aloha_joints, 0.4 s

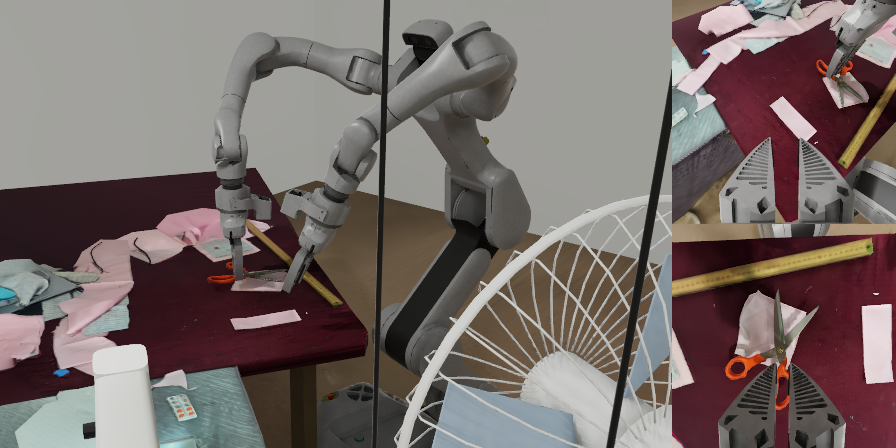R joints 63 -44 -140 -103 -3 18 52, 460 -207 46, -1 0 -100, 33 94 0, 21. L joints -82 42 150 -126 -110 26 7, 462 77 130, 24 -34 -91, -82 -57 0, 46. Base. Camera 1247 1398 828, -53 -78 -34, -83 56 0
[-1.436, 0.738, 2.614, -2.192, -1.918, 0.457, 0.116, 0.39, 1.094, -0.771, -2.451, -1.802, -0.052, 0.315, 0.907, 0.17, 0.000, 0.000, 0.000]

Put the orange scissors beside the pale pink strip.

[-1.436, 0.738, 2.614, -2.192, -1.918, 0.457, 0.116, 0.40, 1.064, -0.710, -2.422, -1.733, -0.059, 0.371, 0.897, 0.07, 0.000, 0.000, 0.000]
